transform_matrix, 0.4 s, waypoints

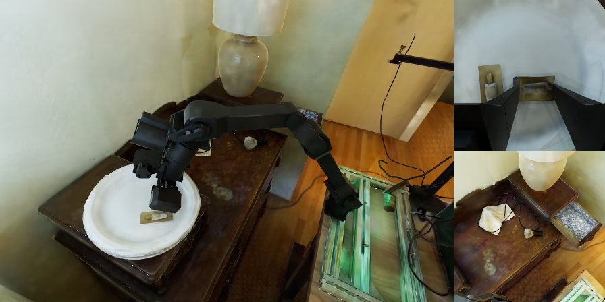R 451 300 156, 39 22 -90, 56 -83 4, 44. Camera 162 551 610, 31 -69 -65, -89 -45 6
matrix: 0.736 0.556 0.386 0.451 0.514 -0.830 0.215 0.300 0.440 0.040 -0.897 0.156; gripper: 0.044

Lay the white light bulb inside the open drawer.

matrix: 0.739 0.556 0.380 0.451 0.517 -0.830 0.210 0.299 0.432 0.041 -0.901 0.155; gripper: 0.058
